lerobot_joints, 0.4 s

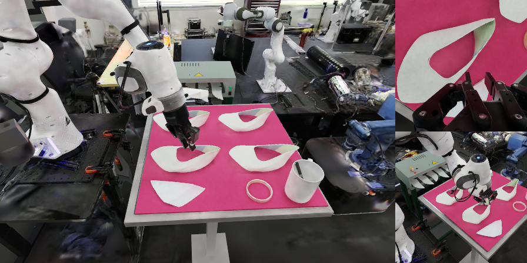R joints 2 10 -16 -144 12 168 106, 518 -135 130, 26 -4 -96, 72 -65 23, 30. Camera 531 -680 632, 2 78 -63, 100 -4 0
{"j1.pos": 2.1, "j2.pos": 10.1, "j3.pos": -15.6, "j4.pos": -143.7, "j5.pos": 12.2, "j6.pos": 168.1, "j7.pos": 105.6, "grip.pos": 34}

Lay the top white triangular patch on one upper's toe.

{"j1.pos": -2.0, "j2.pos": 7.6, "j3.pos": -14.7, "j4.pos": -145.0, "j5.pos": 8.0, "j6.pos": 163.0, "j7.pos": 84.0, "grip.pos": 34}
